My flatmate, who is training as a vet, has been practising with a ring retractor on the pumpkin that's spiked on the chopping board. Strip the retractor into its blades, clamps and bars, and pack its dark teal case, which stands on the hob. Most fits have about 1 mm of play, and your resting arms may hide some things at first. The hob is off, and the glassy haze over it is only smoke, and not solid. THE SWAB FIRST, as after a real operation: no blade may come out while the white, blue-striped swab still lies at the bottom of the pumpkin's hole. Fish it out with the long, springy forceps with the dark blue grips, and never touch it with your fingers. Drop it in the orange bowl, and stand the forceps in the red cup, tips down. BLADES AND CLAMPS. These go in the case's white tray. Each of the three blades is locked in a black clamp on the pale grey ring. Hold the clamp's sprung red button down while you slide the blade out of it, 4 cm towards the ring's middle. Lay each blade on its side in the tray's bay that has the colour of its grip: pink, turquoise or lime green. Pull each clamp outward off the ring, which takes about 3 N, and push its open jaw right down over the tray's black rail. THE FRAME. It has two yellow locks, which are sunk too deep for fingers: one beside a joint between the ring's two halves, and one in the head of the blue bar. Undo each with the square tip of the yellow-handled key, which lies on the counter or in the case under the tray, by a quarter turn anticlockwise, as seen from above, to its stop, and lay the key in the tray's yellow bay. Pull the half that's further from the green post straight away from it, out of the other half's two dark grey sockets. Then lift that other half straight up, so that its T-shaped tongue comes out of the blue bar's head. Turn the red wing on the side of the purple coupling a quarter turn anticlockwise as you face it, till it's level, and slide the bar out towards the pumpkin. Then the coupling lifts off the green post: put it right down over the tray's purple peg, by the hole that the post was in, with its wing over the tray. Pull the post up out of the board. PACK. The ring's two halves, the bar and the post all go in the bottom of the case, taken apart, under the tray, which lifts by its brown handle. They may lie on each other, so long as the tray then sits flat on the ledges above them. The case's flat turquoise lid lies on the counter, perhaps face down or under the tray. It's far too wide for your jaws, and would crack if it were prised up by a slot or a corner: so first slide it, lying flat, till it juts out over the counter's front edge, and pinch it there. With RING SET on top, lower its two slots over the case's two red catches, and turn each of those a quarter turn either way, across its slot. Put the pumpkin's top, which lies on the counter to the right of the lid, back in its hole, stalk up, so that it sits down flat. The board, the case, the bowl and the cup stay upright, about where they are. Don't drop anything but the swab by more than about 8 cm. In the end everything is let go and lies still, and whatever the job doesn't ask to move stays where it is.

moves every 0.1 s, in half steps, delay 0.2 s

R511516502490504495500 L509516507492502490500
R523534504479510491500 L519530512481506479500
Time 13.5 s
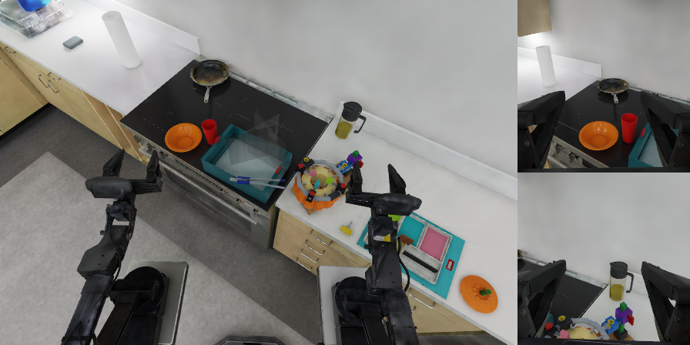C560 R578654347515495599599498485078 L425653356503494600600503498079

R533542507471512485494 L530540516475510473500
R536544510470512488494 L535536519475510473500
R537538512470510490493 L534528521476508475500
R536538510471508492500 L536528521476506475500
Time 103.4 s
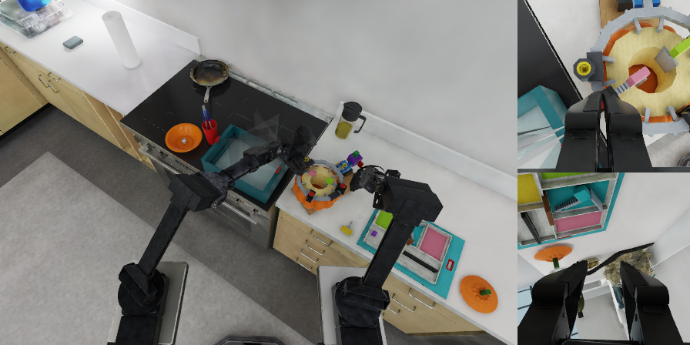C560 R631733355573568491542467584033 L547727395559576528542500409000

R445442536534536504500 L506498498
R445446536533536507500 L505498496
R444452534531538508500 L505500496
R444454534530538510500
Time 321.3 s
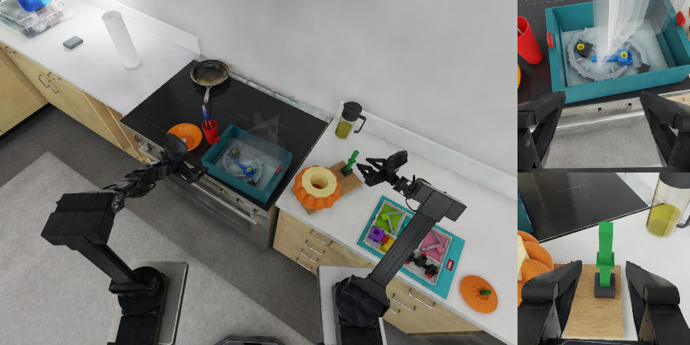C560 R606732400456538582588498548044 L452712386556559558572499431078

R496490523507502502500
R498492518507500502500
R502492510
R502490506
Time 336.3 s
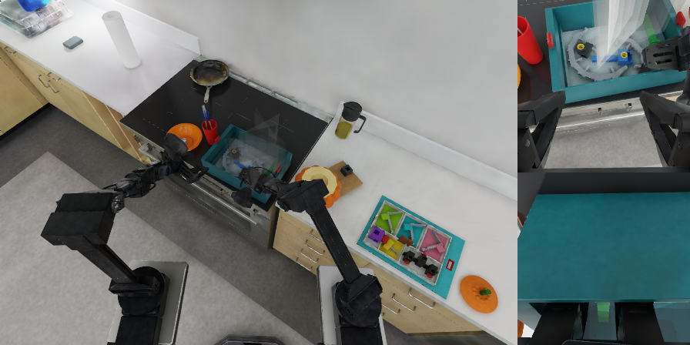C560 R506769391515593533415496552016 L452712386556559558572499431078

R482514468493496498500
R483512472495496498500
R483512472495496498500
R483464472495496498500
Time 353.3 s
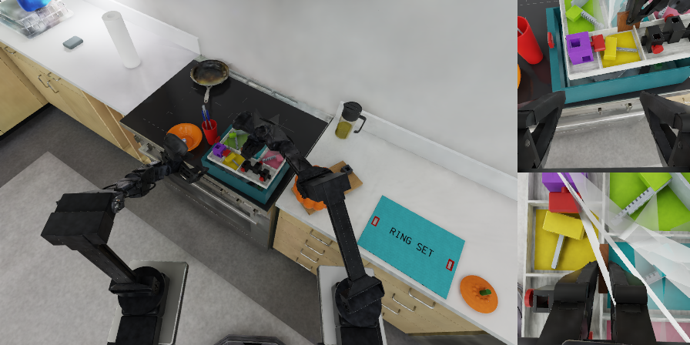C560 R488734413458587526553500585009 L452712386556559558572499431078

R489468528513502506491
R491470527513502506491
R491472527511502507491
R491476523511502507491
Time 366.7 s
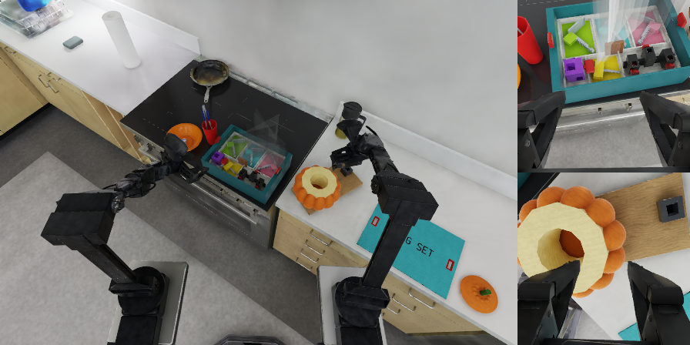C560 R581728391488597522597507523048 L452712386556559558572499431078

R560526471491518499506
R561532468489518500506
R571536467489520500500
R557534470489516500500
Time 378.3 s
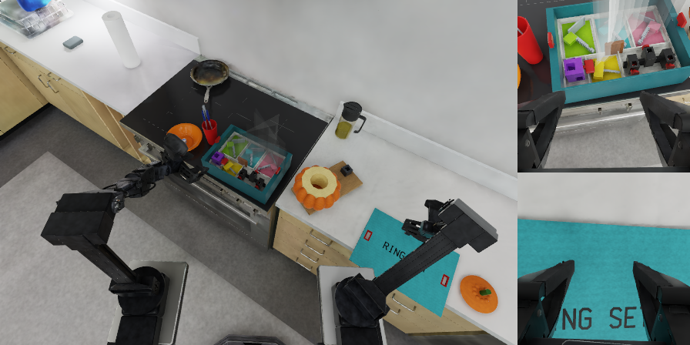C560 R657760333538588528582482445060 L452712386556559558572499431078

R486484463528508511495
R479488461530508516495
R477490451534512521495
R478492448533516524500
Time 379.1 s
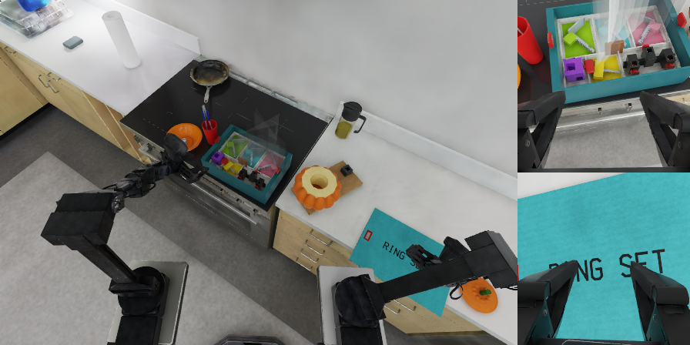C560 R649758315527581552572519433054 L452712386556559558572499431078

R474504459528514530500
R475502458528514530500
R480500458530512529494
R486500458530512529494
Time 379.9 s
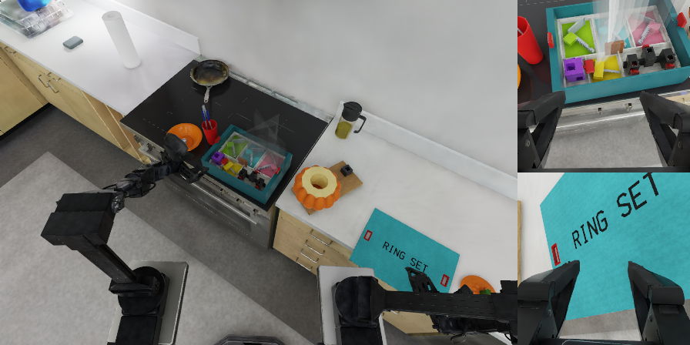C560 R639761297509565576538568437049 L452712386556559558572499431078

R479504446528500530500
R478504442528496530500
R475514445525488531500
R475518452520482529500
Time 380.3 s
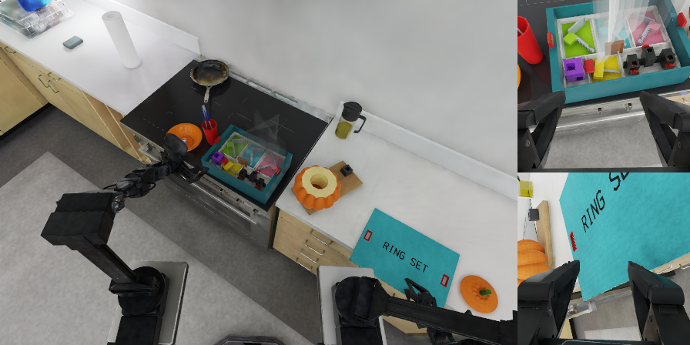C560 R635762289501553585522582448049 L452712386556559558572499431078

R483516468513484518500
R491518488507490508500
R499522503
R503524507
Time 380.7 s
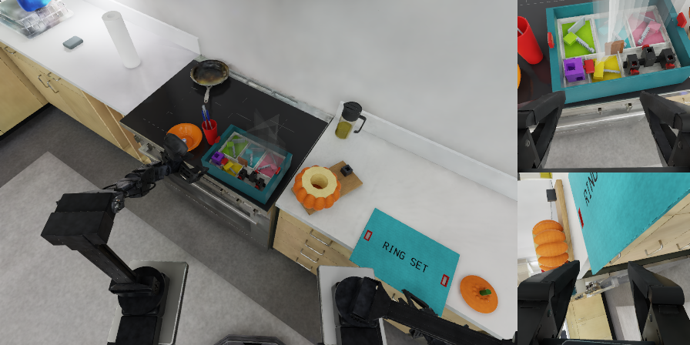C560 R630766282485541590508591460049 L452712386556559558572499431078

R505522507
R505518509
R505514507
R505514509
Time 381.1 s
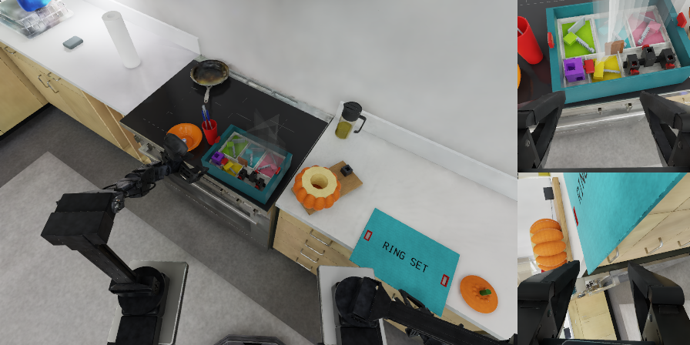C560 R629770283485540590506592460049 L452712386556559558572499431078

R507514508
R507514506
R508508503
R507502502
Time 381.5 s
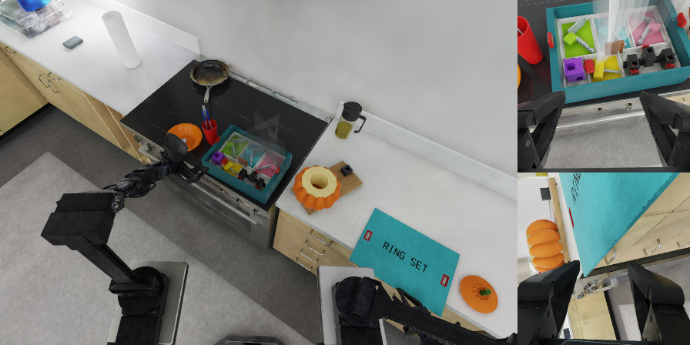C560 R629772284485540590506591460049 L452712386556559558572499431078

R506500500
R506500500
R506500500
R504498500
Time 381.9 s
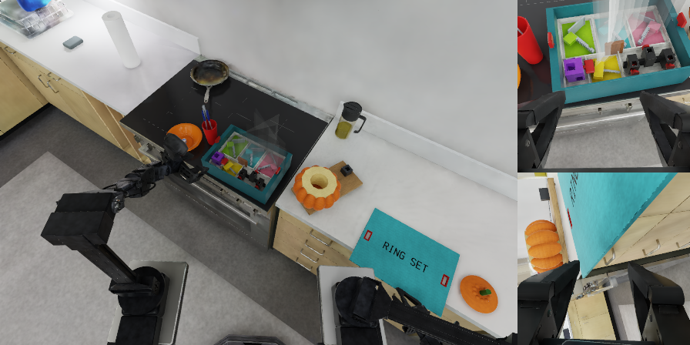C560 R629773284485540590506591460049 L452712386556559558572499431078

hold
hold
hold
hold
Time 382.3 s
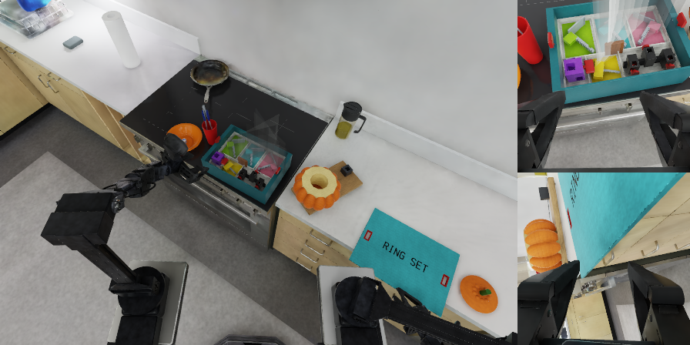C560 R630773284485540590508592460049 L452712386556559558572499431078

R498504511501498502481
R497508520500498500481
R494508524502498499489
R493508522
R490508519
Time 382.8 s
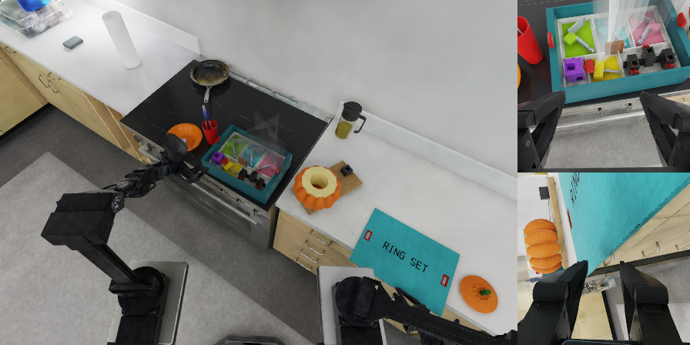C560 R630774286484540590508592461032 L452712386556559558572499431078

R490506519
R489506517
R488506519
R487504516
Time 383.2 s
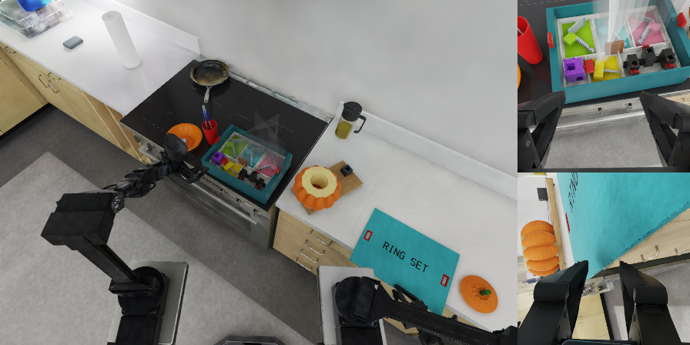C560 R630775289484540590510592461031 L452712386556559558572499431078

R487502511
R487500505
R489498504
R489498504
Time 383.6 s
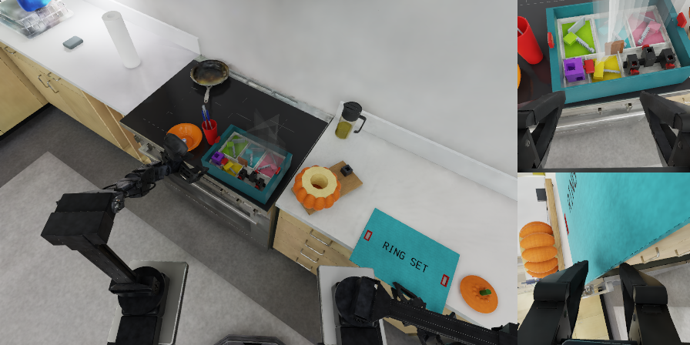C560 R630776291484540590510592461031 L452712386556559558572499431078

R491498504
R496500500
hold
hold
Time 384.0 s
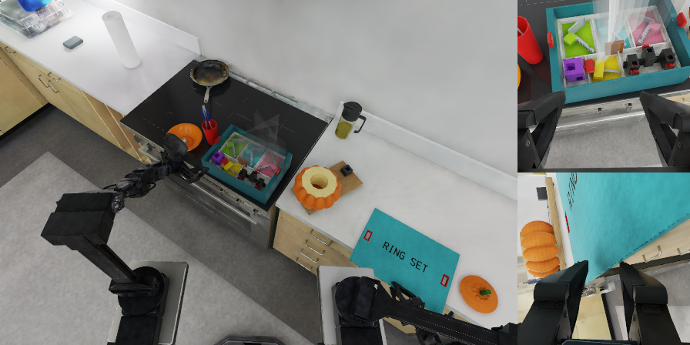C560 R629776291484540590509592461031 L452712386556559558572499431078

hold
R500500500500498500469
R500500500500498500469
R500500500500498500482
R502502499500498500485
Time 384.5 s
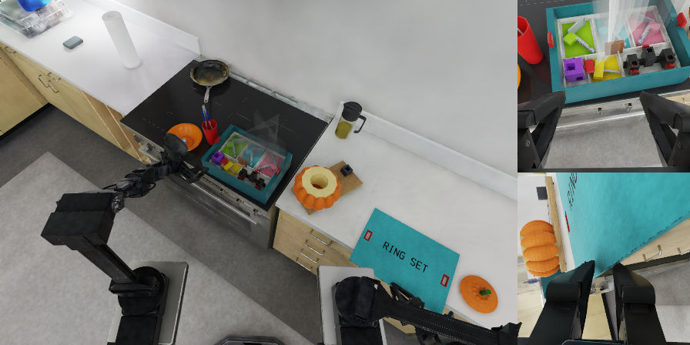C560 R629776291484539590509592462016 L452712386556559558572499431078

R502502499500500500486
R500502500499498498486
R502470499513500501490
R500438500527500505490
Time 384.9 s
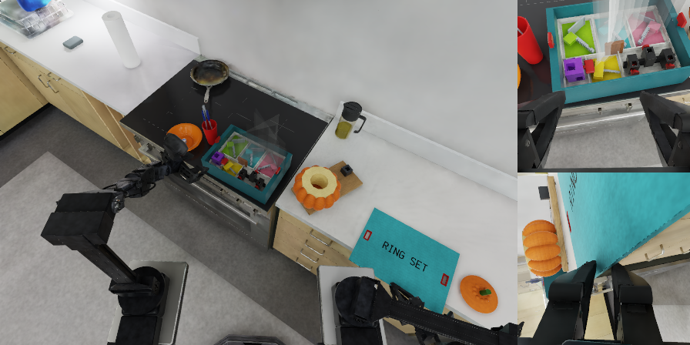C560 R628776291483539591508592462014 L452712386556559558572499431078

R504418499536500505487
R509412495539502507490
R512406493538502505494
R514400491538502505495
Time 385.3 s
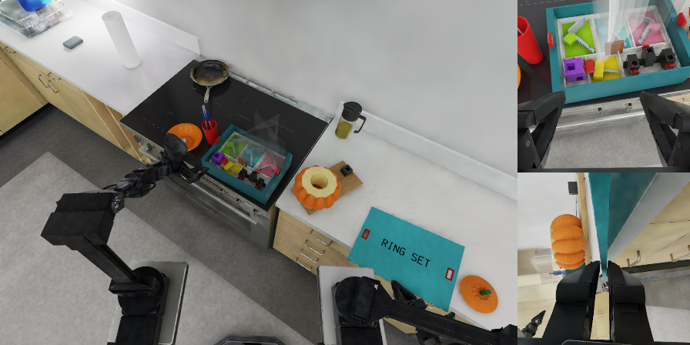C560 R627766293481523595505597478006 L452712386556559558572499431078

R512384493527502503495
R507370495513502501495
R480376520506490500495
R452392544504480500495
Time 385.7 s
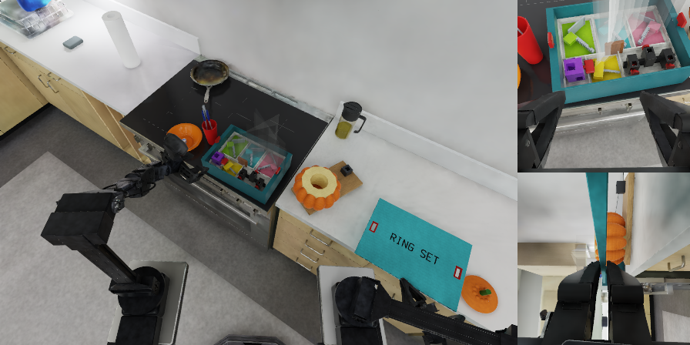C560 R627749292479504598502600496005 L452712386556559558572499431078

R437426558503472501495
R435450561501470502495
R440466557502472499495
R459478539501482497495
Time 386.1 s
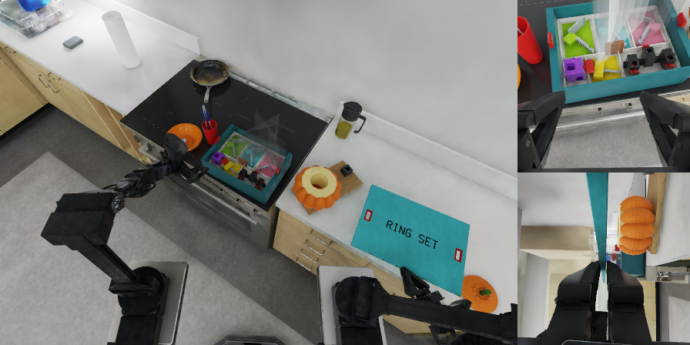C560 R621734298470503595502600498005 L452712386556559558572499431078

R457480540502484499495
R452478544502482499495
R443476554502478499495
R455480540502482499495
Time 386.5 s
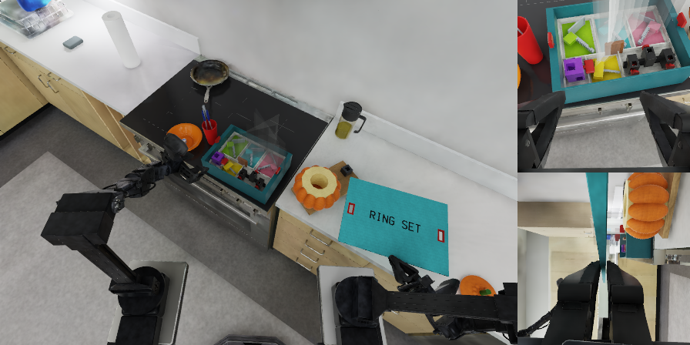C560 R611730308455503589502600498005 L452712386556559558572499431078

R455482540502484499495
R452480544502484499495
R441478552502480499495
R455482540502486499495
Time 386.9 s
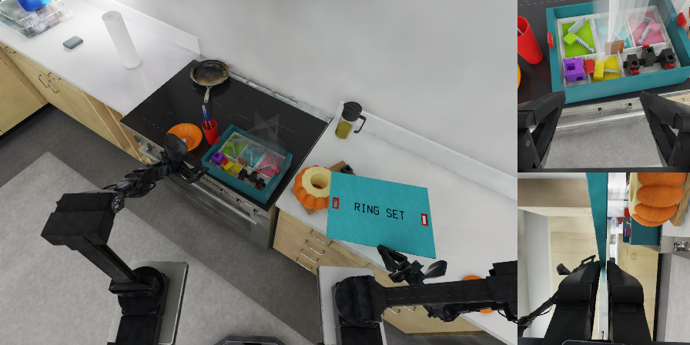C560 R602728316444503583503600498005 L452712386556559558572499431078

R455484540502488499495
R451484544502488499495
R438482551503482501495
R453486539503486501495
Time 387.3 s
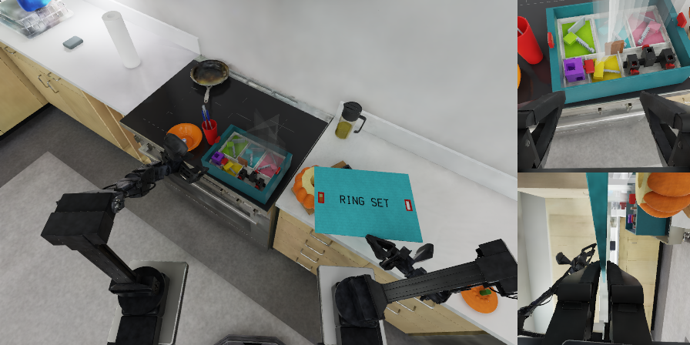C560 R593726324436503577503600498005 L452712386556559558572499431078

R455486539502490499495
R450484543502492499495
R437484549502488499495
R452486537503490501495
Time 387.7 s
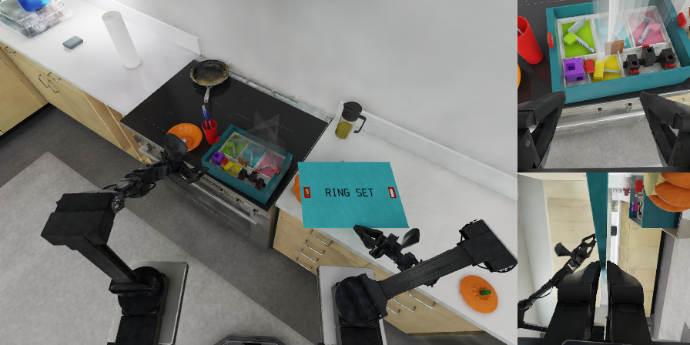C560 R585724331429503571503600499005 L452712386556559558572499431078

R454488537503494501495
R450488543503496501495
R436486550503492501495
R450488536503494501495
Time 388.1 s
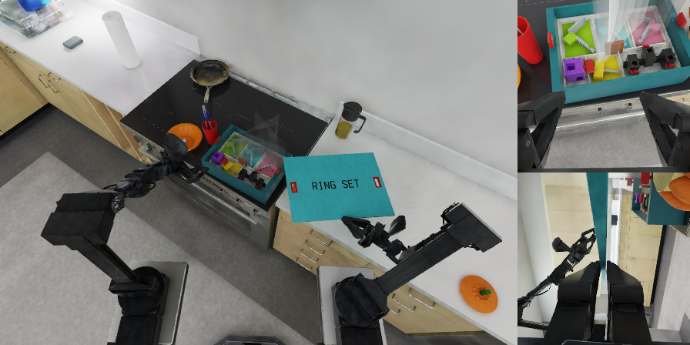C560 R575723338425503566503600499005 L452712386556559558572499431078

R451488536
R449488541503502501495
R437490548502498499495
R451490534
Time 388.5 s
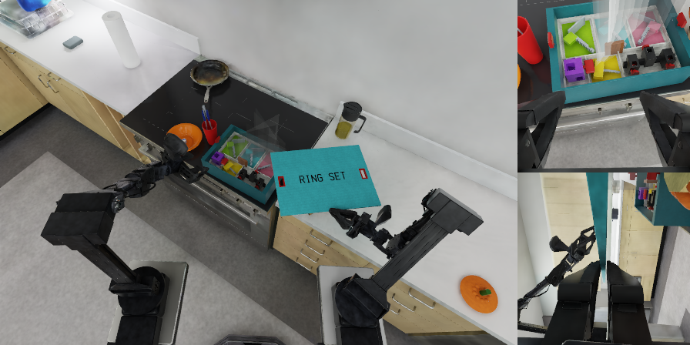C560 R564722346422503562503600499005 L452712386556559558572499431078

R453492535
R450494543
R434496546501504502495
R448494533
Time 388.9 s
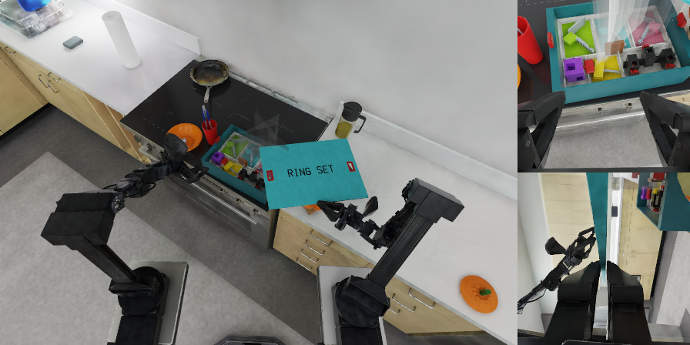C560 R556722352421503561504600500005 L452712386556559558572499431078

R453496535501506502495
R450496543503512501495
R433498545503510503495
R447498531501506504495
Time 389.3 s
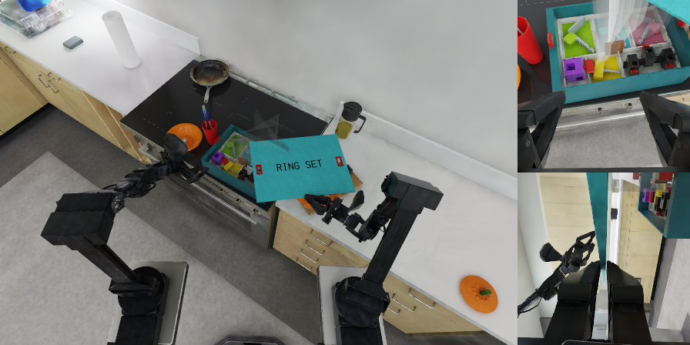C560 R544722359422504563504600499005 L452712386556559558572499431078

R453502535503510501495
R453502546503516501495
R435504548503514501495
R448500537503510501495
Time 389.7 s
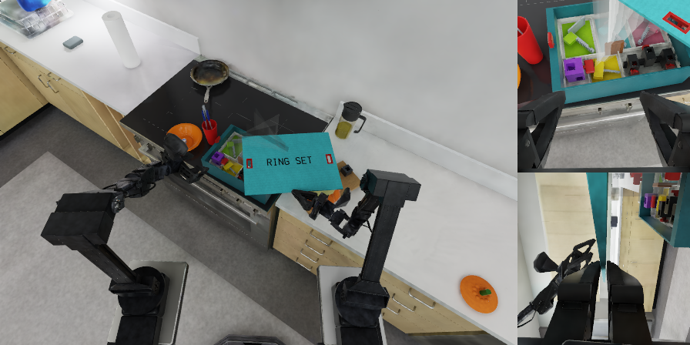C560 R534723364425504566503600498005 L452712386556559558572499431078

R453502539503514501495
R451504546503518501495
R435506548505520502495
R447502535505514502495
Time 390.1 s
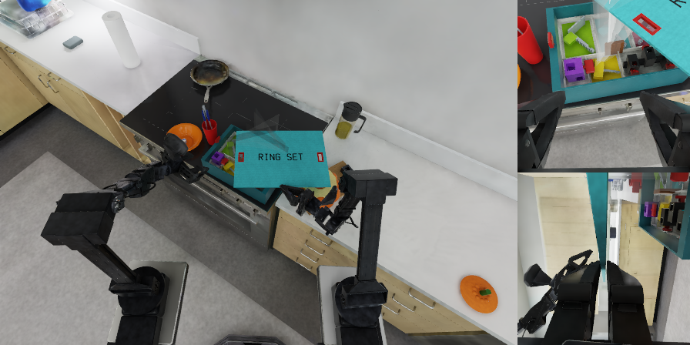C560 R525724369429504570504600498005 L452712386556559558572499431078

R447502535503516503495
R448504543503522501495
R434506546503524501495
R444500532503516503495
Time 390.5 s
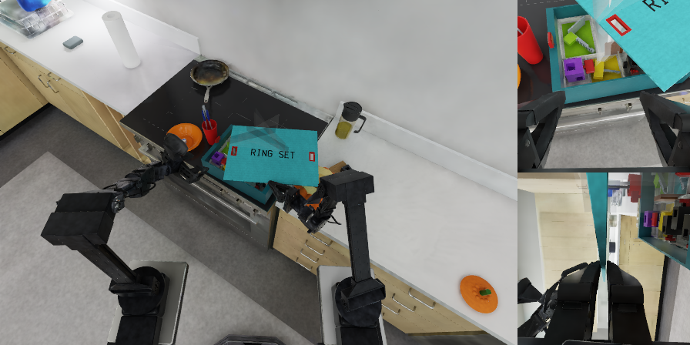C560 R515727375437504578504600498005 L452712386556559558572499431078

R447502535503518503495
R446504544503524503495
R434504546505526502495
R445498530505518502495
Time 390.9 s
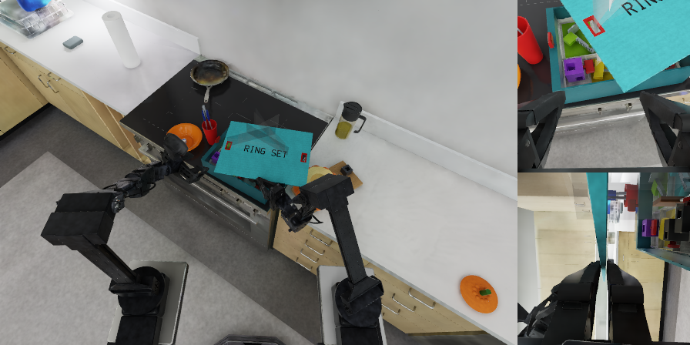C560 R505730380446505584504600497005 L452712386556559558572499431078

R446498533505520502495
R443502541505524502495
R431504543503528503495
R440498529503520503495
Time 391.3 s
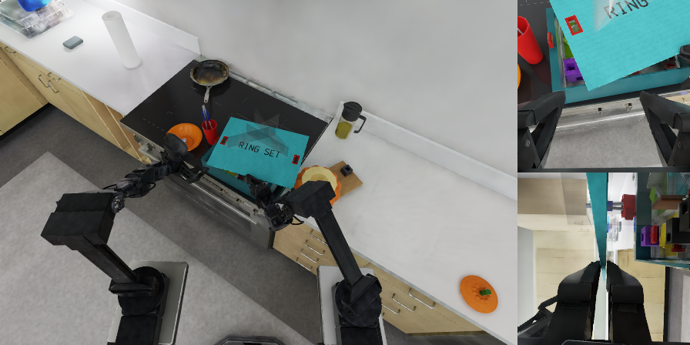C560 R495732385457504590504600497005 L452712386556559558572499431078

R448498526504518505495
R456502532504518505495
R458500531506518504495
R457498523506514504495
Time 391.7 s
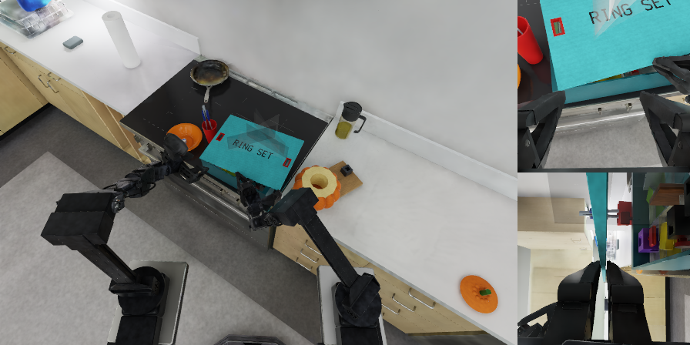C560 R485736389468505595504600496005 L452712386556559558572499431078

R464494518504510505495
R475494514504506505495
R487498511503504503495
R491496510505502502495
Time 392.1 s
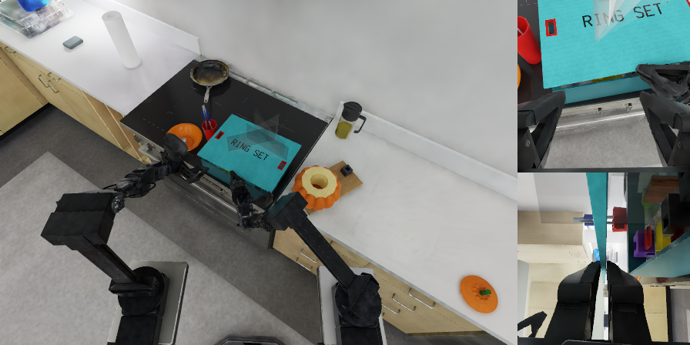C560 R480739391475505597503600496005 L452712386556559558572499431078

R490496508505502502495
R490496508506502504495
R488492509506502504495
R490490508506500504495
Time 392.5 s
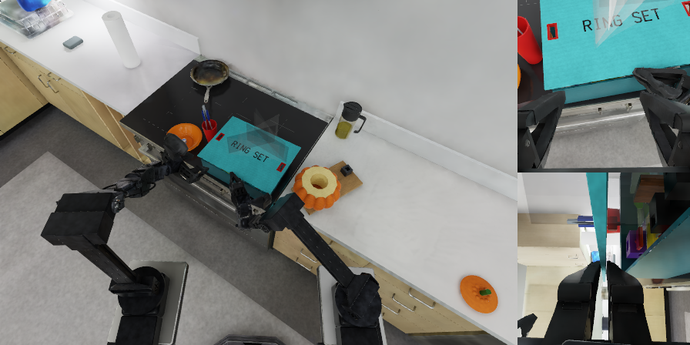C560 R480742392477505597503600495005 L452712386556559558572499431078

R491490505
R491486505
R491486505
R491484505
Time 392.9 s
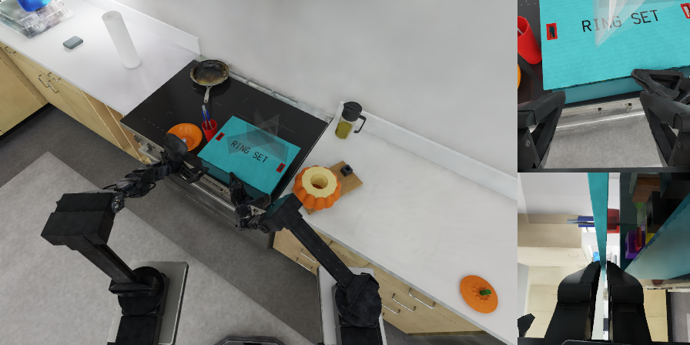C560 R479743392477504597503600497005 L452712386556559558572499431078

R491486505
R493486505
R495488504
R496490501
R499492503
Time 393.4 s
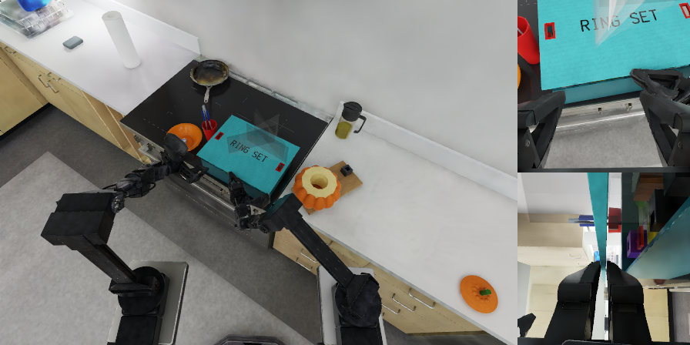C560 R479743393477503597502600497005 L452712386556559558572499431078

R498492501
R498494501
R498496501
R500496500
R498496501
R498496501
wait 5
R495500498
R492502495
R486504492501498497495
R489504493
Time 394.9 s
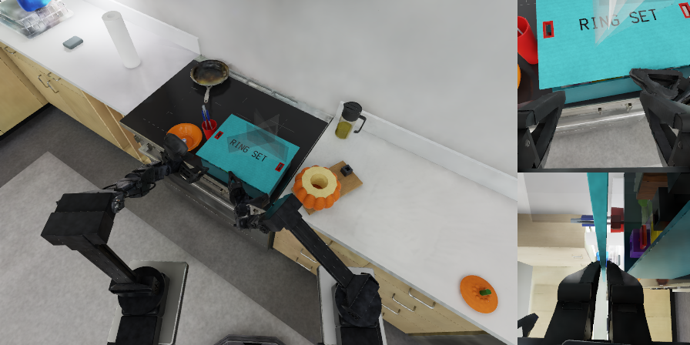C560 R478742393477502597501600498005 L452712386556559558572499431078

R495506498
R502508499
R504508500
R504508500
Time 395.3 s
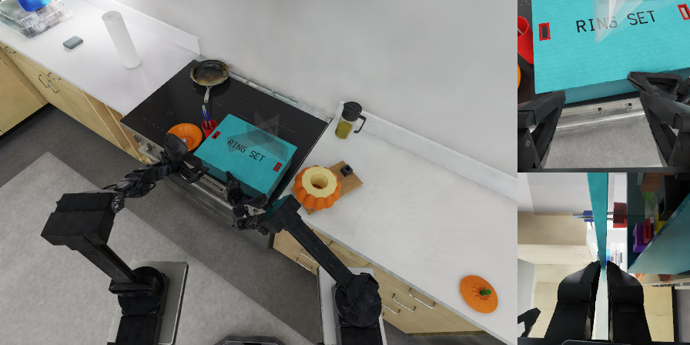C560 R476741392476502597501600499005 L452712386556559558572499431078

R504508500
R504508500
R504508500
R502508499
R504508500
R502506499
